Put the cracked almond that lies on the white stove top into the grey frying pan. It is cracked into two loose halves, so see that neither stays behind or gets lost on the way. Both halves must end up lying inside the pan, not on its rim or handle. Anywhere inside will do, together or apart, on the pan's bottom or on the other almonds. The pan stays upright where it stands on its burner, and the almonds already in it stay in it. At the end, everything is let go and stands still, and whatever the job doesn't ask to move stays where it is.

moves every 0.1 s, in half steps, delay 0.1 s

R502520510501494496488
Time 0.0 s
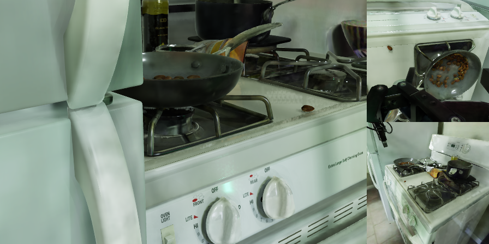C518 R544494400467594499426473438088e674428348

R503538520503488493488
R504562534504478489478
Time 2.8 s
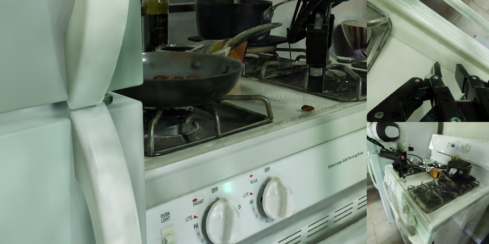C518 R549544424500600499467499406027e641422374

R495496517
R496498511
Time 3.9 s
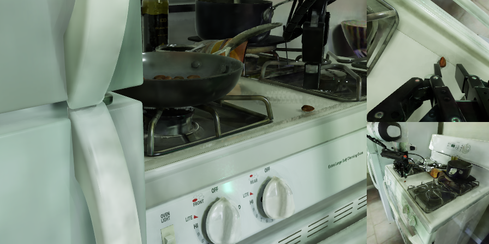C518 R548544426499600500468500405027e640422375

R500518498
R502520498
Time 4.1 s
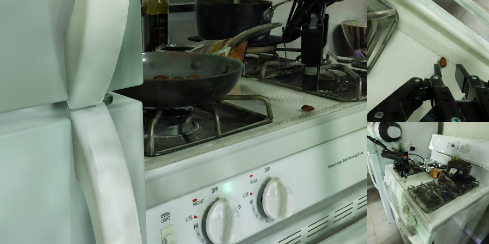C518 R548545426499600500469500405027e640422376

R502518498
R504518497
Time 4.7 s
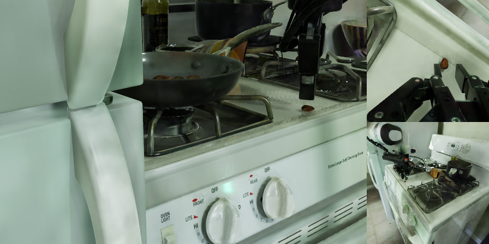C518 R547548427499600500469500405027e637422377

R506518497
R508520497
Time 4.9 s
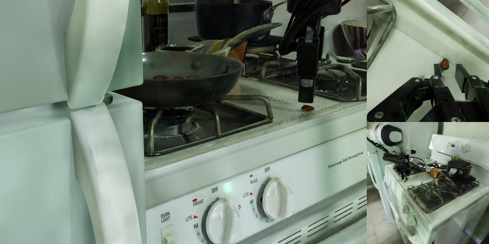C518 R547549427499600500469500405027e637423378

R508522497
R510520496
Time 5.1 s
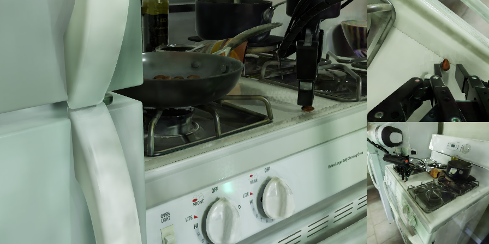C518 R546550427499600500469500405027e636423378

R510518496
R510516496
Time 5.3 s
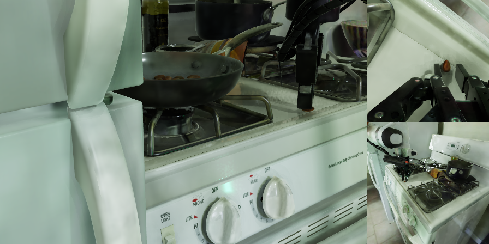C518 R546552427500600500469499405027e635423379

R510516496
R510516496
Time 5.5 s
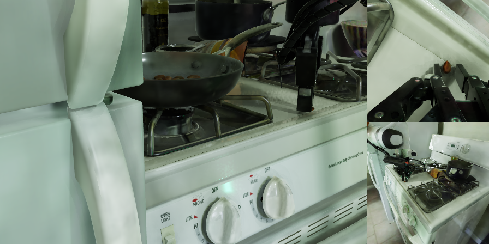C518 R546552427500600500469499405027e635423379

R510516496
R512516496
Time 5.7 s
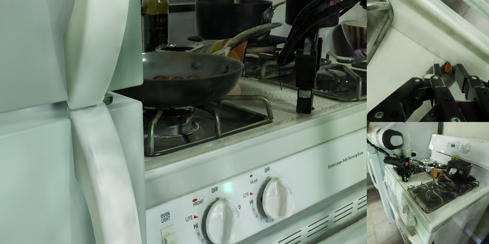C518 R546553427499600500470500405027e635423380

R511518494
R513522494
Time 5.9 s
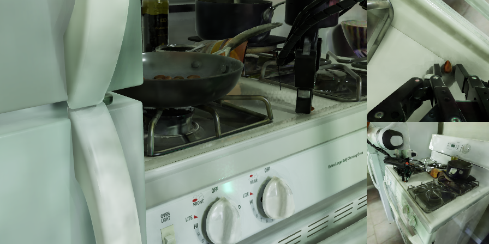C518 R546553427499600500470500405027e634423380

R513524494
R500500500500500500500
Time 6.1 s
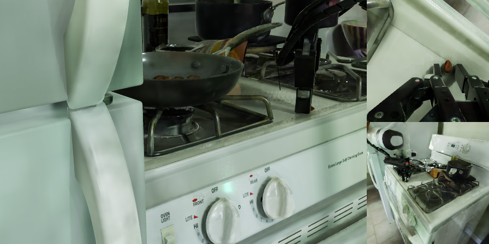C518 R546553427499600500470500405027e634423380

hold
hold
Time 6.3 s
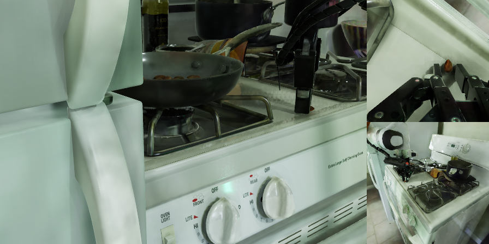C518 R546553427499600500470500405027e634423380

hold
R508502497
R515502495
R515502495500500500473
R515502495500500500473
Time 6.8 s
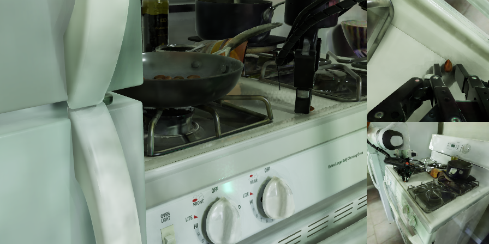C518 R546553427499600500470500405024e634423380

R515502495500500500476
R515502495500500500486
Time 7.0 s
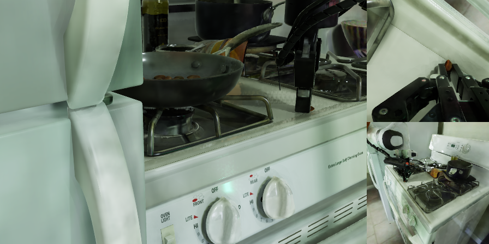C518 R546553427499600500470500405012e634423380

R515502495500500500490
R515502495500500500490
